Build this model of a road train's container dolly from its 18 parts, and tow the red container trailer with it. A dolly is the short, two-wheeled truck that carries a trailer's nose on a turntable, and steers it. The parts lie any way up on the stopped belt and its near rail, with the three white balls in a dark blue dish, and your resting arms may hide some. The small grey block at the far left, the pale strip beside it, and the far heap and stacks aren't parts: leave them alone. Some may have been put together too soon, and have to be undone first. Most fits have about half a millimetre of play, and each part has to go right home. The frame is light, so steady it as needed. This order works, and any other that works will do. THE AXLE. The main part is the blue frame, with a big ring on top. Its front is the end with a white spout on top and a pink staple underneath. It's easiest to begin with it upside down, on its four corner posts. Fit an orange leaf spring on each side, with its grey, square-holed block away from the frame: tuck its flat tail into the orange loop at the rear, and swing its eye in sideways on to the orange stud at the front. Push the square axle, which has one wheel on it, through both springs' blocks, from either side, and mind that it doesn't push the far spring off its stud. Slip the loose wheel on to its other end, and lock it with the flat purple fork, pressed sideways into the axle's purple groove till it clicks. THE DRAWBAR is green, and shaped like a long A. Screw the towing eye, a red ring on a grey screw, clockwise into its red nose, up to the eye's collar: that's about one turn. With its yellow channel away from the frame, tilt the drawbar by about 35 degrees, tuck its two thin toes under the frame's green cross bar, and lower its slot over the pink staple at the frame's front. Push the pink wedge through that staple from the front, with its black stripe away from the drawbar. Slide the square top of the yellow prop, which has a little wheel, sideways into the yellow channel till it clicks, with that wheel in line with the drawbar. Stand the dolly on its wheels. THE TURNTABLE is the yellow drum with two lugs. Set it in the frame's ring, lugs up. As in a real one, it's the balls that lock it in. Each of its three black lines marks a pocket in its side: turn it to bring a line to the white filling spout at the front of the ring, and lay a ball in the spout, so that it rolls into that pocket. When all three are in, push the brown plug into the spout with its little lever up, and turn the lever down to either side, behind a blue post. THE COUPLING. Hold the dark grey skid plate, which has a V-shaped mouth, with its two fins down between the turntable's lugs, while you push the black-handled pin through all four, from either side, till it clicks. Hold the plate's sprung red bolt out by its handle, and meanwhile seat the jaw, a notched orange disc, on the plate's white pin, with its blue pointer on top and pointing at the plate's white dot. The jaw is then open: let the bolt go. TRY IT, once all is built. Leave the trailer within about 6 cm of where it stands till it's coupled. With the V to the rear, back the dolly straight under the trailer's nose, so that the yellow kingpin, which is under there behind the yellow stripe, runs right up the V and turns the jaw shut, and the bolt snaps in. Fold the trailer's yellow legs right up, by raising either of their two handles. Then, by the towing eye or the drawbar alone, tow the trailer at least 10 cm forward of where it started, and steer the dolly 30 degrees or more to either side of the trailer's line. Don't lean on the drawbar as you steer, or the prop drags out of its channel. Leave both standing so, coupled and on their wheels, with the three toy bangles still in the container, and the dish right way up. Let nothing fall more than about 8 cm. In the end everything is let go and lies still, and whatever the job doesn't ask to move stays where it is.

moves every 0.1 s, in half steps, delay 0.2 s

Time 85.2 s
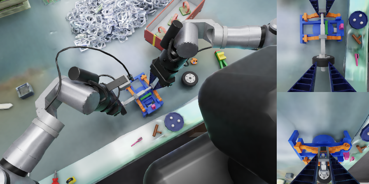C569 R515712336470594482554501416026e602631338 L480698313540588525553500415029e432623239

L483510489502498496500e501514476
L487518491503500495500
L485520490
L486516493502498496500
L491512495
